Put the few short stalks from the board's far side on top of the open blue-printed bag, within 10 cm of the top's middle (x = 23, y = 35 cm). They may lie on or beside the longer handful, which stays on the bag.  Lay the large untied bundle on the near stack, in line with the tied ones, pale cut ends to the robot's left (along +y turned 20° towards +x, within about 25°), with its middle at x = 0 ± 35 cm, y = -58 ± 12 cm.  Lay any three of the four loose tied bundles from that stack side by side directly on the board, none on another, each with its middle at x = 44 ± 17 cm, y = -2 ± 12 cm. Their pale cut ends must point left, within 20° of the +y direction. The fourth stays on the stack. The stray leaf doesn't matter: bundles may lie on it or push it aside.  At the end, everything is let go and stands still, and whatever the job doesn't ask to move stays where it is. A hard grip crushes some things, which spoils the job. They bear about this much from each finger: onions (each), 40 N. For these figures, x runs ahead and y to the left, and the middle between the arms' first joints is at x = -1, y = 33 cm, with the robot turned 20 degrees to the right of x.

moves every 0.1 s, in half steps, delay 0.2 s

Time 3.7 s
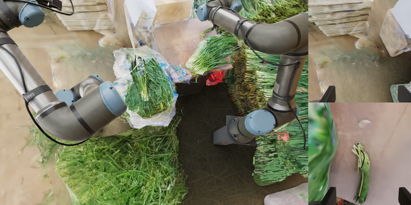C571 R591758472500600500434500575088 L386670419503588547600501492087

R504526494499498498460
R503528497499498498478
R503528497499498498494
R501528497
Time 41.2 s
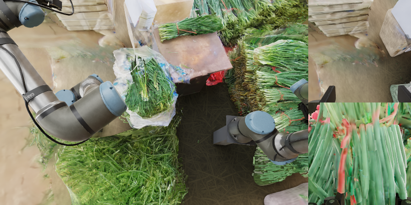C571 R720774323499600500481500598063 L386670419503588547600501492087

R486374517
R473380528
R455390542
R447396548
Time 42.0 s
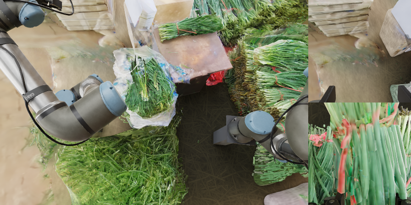C571 R708736333499600500481500598063 L386670419503588547600501492087

R430418563
R429418565
R455448540
R480476518
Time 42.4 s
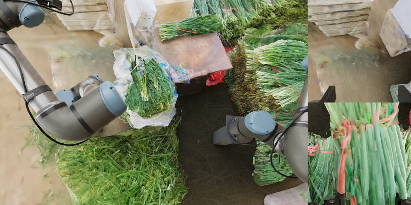C571 R695720344499600500481500598063 L386670419503588547600501492087

hold
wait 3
R499500513
R495500548
R485502603
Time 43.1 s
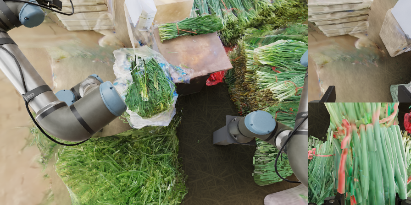C571 R691716348500600500481499598063 L386670419503588547600501492087

R464504659501498502490
R437514704
R399528737501496502490
R354544755
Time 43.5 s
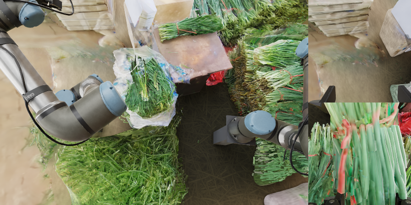C571 R687717368499600501481499598063 L386670419503588547600501492087

R306562755499496503490
R361544659
R333558646
R292574642500498500490
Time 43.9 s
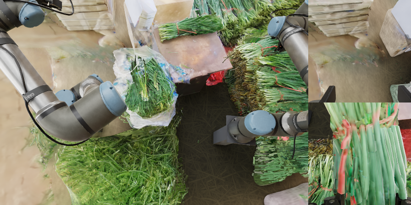C571 R660725412498600500479499598062 L386670419503588547600501492087

R311566625
R307572592499496503490
R286584575
R306574566
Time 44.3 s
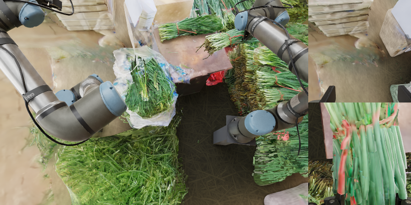C571 R628736435498600500478499597062 L386670419503588547600501492087

R328570538
R338568525500498500490
R306582522
R382552505
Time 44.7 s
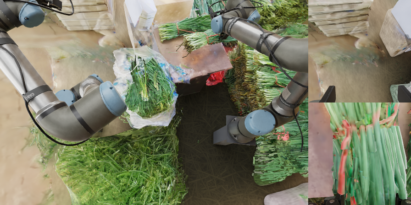C571 R595750445497600500477500597062 L386670419503588547600501492087

R448524502
R487504501
hold
hold
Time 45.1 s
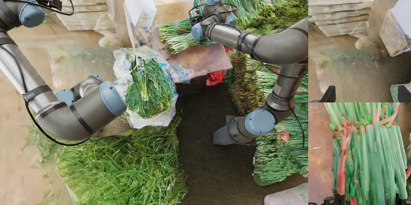C571 R574759446497600500476500597062 L386670419503588547600501492087

hold
R499510503
R499520503498500501490
R498530501
R502532499
R500528500
R500524500
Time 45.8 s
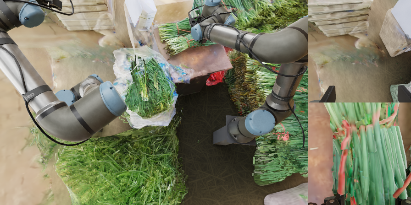C571 R574762447497600499476500597062 L386670419503588547600501492087

R499520498
R501516497
R501512497
R501510497
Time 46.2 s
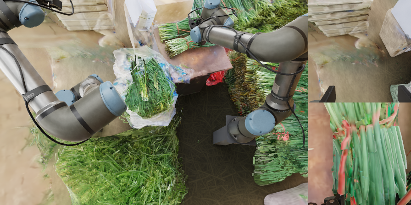C571 R574766447497600499476500597062 L386670419503588547600501492087

R499506498499500498525
R499504498499500498525
R500502500499500498525
R500502500500500500517
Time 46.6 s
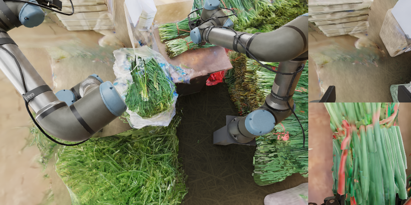C571 R574767447497600499476500597066 L386670419503588547600501492087

R502488499
R502472499
R502438499
R499416503
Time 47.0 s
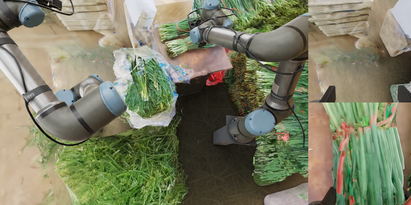C571 R574766447497600499476500597087 L386670419503588547600501492087

R507396497
R516392491
R535392480
R545398473
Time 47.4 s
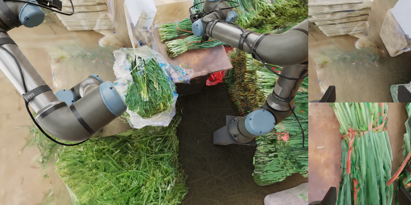C571 R575751446497600499476501597087 L386670419503588547600501492087

R557408466
R561414461
R567418459
R570418455
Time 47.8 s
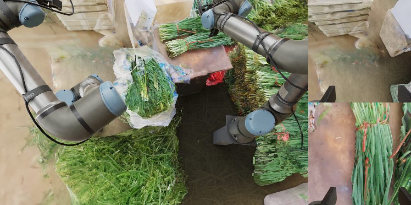C571 R583733441497600499476500597087 L386670419503588547600501492087

R572422454
R573424454
R575428453
R575430453
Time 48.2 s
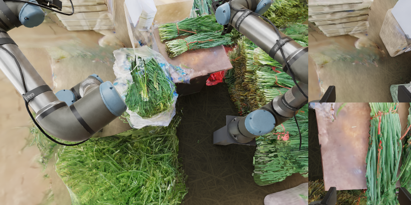C571 R595719433497600499476500597087 L386670419503588547600501492087

R550456469
R522480486
hold
hold
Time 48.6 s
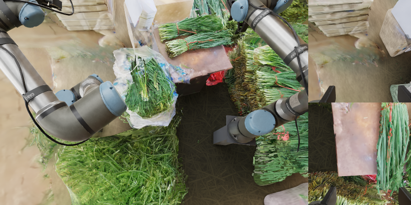C571 R606708427497600499476500597087 L386670419503588547600501492087

R513506501
R548520505
R604544506500504500500
R658568501500508500500
R702588486502510499500
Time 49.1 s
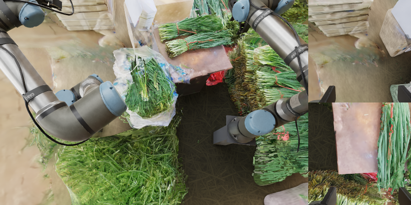C571 R611710427497600499476500597087 L386670419503588547600501492087

R734602460502512499500
R753610428501512497500
R758612392501514497500
R747614357501512497500
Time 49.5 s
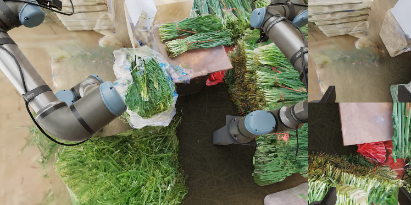C571 R648726423497600500482499598087 L386670419503588547600501492087

R726612325499512498500
R694604307499512498500
R655594300499512498500
R618580310499512498500
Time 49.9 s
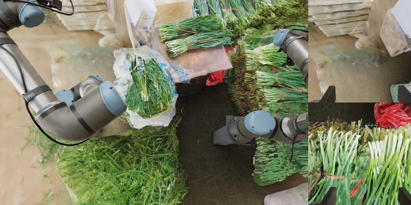C571 R692746397499600501490499599087 L386670419503588547600501492087

R581564334499508498500
R552546371499506498500
R527530420
R512512464
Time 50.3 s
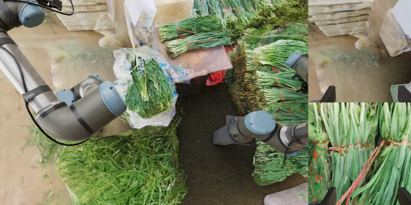C571 R713760364500600500497500600087 L386670419503588547600501492087

R503504492
hold
hold
hold
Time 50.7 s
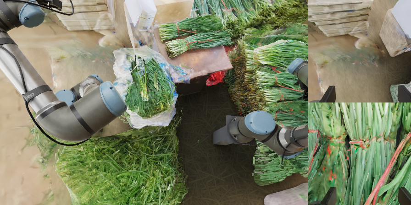C571 R716763357500600500497500600087 L386670419503588547600501492087

R502512499499502503500
R506522499
R504530500
R503528501
R500532500
R500532500
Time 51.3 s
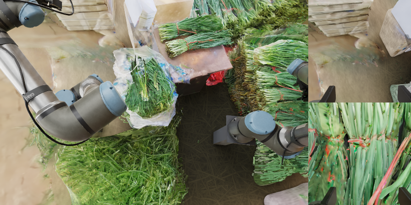C571 R716767357500600500498500600087 L386670419503588547600501492087

R500532500
R499532498
R499532498
R499532498
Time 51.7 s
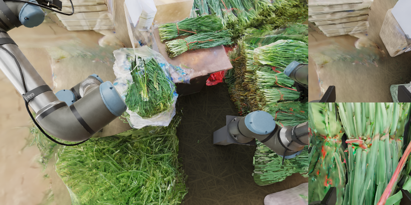C571 R716772357500600500498500600087 L386670419503588547600501492087

R498526501
R498524501
R498518501
R500514500
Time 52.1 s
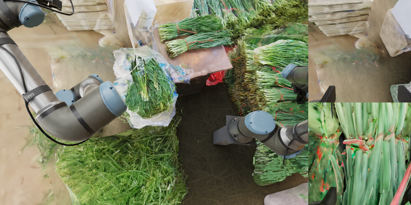C571 R716778357500600500498500600087 L386670419503588547600501492087

R500506500500500500460
R499504498500500500460
R499502498500500500460
R499500498500500500460
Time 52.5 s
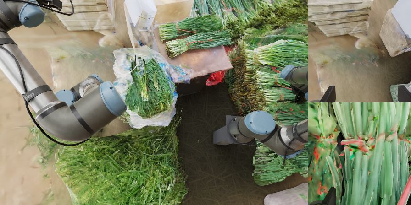C571 R716780357500600500498500600077 L386670419503588547600501492087

R495496498498500501460
R497500499500500500460
R497484499500500500460
R503474501
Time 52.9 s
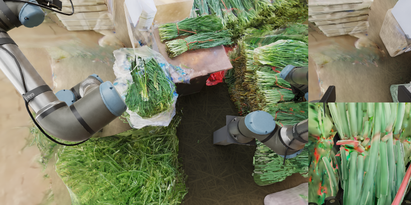C571 R716779357499600500498500600062 L386670419503588547600501492087

R503446501
R503428503
R502398504
R499382503
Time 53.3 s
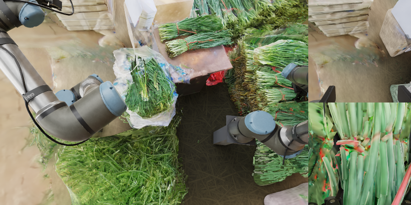C571 R716774356499600499498501600062 L386670419503588547600501492087

R483372512
R467376519
R448384530
R438388532
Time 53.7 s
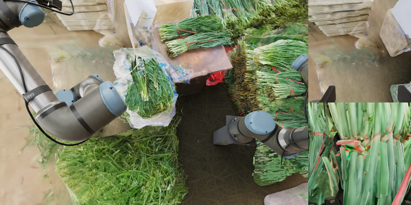C571 R714753357499600499498501600062 L386670419503588547600501492087

R429396537
R425400538
R420406541
R416408542
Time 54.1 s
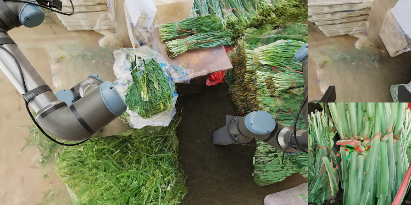C571 R702734363499600499498501600062 L386670419503588547600501492087

R414410543
R412412544
R411414545
R409416546
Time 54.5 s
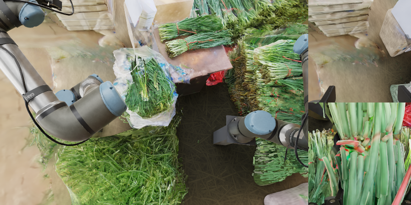C571 R687718370500600499498501600062 L386670419503588547600501492087

R443446528
R474476512
hold
hold
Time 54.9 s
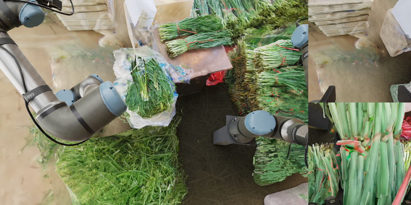C571 R674705377500600500498500600062 L386670419503588547600501492087

hold
R491502513
R465512549500496500490
R425528597501492502490
R376546639501488502490
R327562657501486502490
